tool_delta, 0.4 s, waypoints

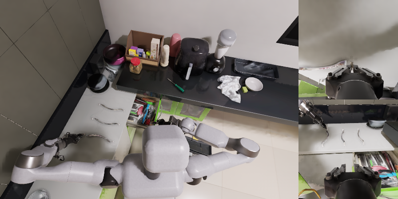R 29 1151 479, -79 56 23, 28 0 96, 23. L -494 1244 437, 38 71 59, -84 1 54, 6. Camera 1268, 1 85 52, 100 -2 0

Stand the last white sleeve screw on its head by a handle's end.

R500500500500500500501 L503505507499499501511
